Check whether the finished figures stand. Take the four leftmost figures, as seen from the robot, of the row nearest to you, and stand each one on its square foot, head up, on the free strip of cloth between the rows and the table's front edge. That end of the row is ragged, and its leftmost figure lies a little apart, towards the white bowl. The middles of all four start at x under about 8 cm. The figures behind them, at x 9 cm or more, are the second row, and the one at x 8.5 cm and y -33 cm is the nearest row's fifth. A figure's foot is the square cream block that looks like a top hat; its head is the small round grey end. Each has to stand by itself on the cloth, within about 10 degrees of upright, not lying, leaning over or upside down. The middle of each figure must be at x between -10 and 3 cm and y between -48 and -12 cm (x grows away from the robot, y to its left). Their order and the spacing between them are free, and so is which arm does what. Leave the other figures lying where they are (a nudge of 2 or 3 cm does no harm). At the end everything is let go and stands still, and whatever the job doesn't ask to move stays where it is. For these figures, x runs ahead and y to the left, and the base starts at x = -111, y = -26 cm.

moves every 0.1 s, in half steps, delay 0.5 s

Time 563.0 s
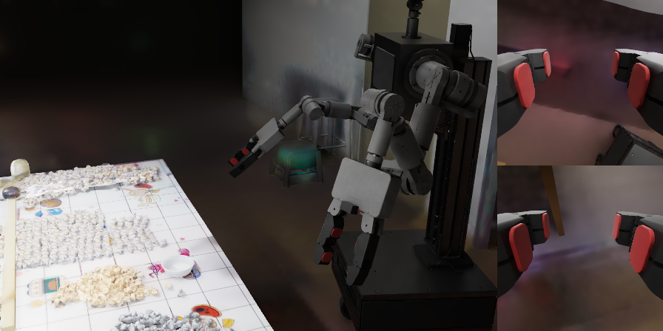C521 R480727858426568499494495600106e627669874 L556695577471594481450503587106e615649620 E500521

B521498478
B521498478
B520498478
B520498479
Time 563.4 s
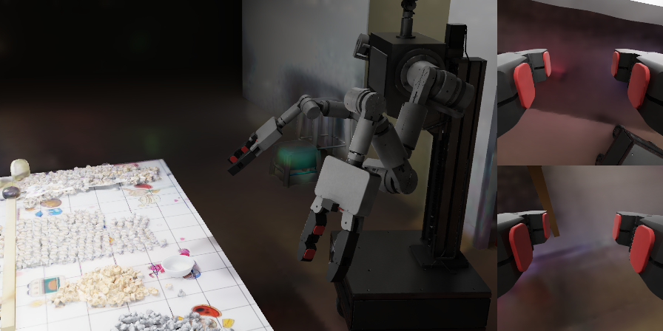C521 R478727865426568501497495600106e626669876 L544695581471594482453503588106e605649622 E500521

B520497479
B521497479
B521497478
B521498478
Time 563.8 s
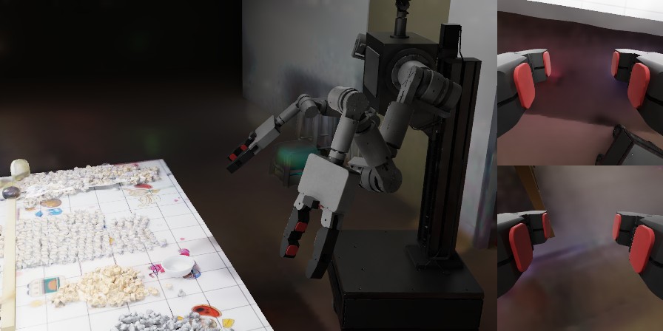C521 R477727872426568504501495600106e625669877 L532695586470594483457503590106e595649625 E500521

B521498478
B520498478
B520498479
B520498478
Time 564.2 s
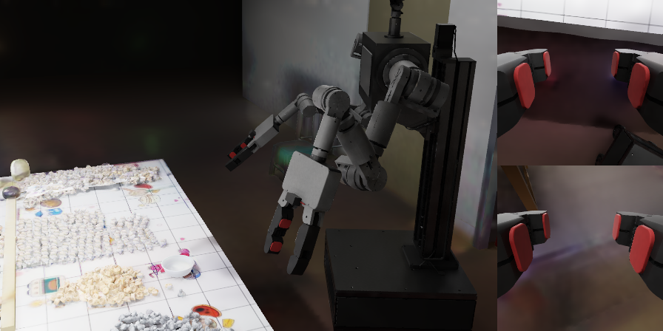C521 R476727879427568507505495600106e625669879 L521695591469594484460503592106e584649627 E500521

B521498478
B521498478
B521498478
B521498479
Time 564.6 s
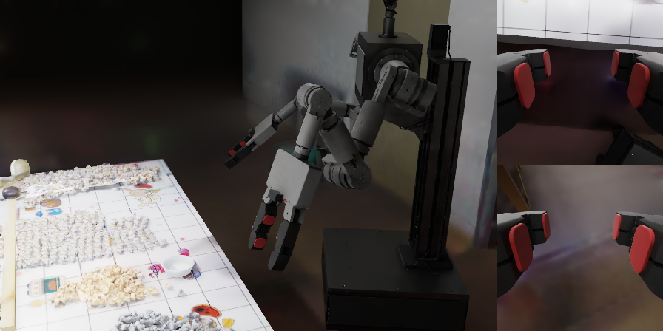C521 R476727886427568510509495599106e624669880 L509695597469594485464503593106e574649631 E500521

B520498479
B520497479
B520497478
B521498478
